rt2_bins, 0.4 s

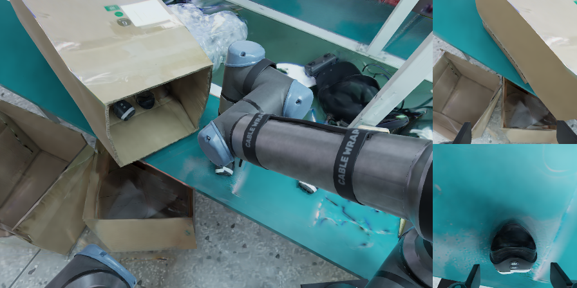R 393 -74 46, -32 9 -94, -26 -97 0, 75. L 376 378 433, 49 2 -87, 0 -100 -3, 88. Camera 77 9 756, 46 -8 -88, -8 -100 4

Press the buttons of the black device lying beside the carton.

0 117 132 131 110 57 137 233 128 128 128 128 128 128 0
